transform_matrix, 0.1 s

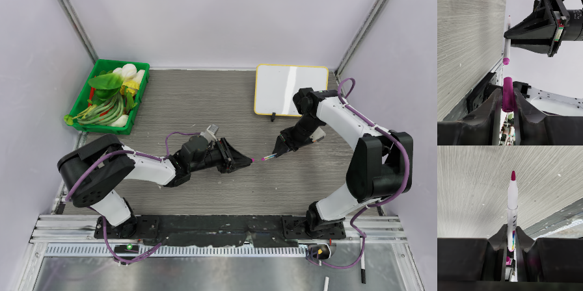R 228 -195 117, -10 23 -97, -90 -43 -1, 9. L 187 -80 142, 36 -90 -26, 10 -24 97, 11. Camera -155 20 836, 50 -1 -87, 0 -100 1
right matrix: 0.424 -0.900 -0.098 0.228 -0.872 -0.435 0.226 -0.195 -0.246 -0.010 -0.969 0.117; gripper: 0.009
left matrix: 0.929 0.102 0.357 0.187 0.371 -0.237 -0.898 -0.080 -0.007 0.966 -0.258 0.142; gripper: 0.011

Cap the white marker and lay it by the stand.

right matrix: 0.768 -0.632 -0.103 0.230 -0.602 -0.767 0.220 -0.195 -0.218 -0.107 -0.970 0.118; gripper: 0.000
left gripper: 0.000
